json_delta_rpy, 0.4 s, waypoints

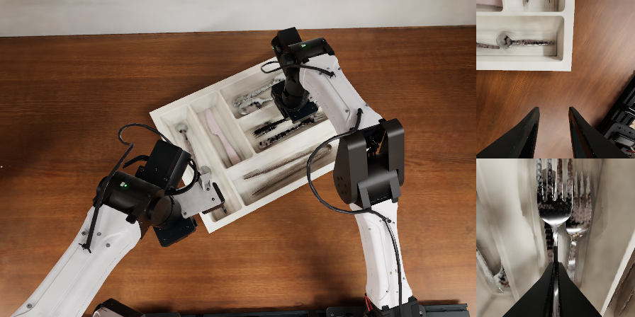R 473 -108 45, 3 1 -100, -90 -44 -3, 5. L 202 135 137, 8 -17 -98, -90 -44 0, 35. Camera 27 35 894, 37 -2 -93, -3 -100 0

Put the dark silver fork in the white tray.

{"right": {"position": {"x": -4.8, "y": -2.2, "z": -11.4}, "rotation": {"roll": -0.4, "pitch": 1.4, "yaw": -0.1}, "grip": 0.00}, "left": {"position": {"x": 0.1, "y": 0.0, "z": 0.0}, "rotation": {"roll": 0.0, "pitch": -0.1, "yaw": 0.0}, "grip": 0.38}}
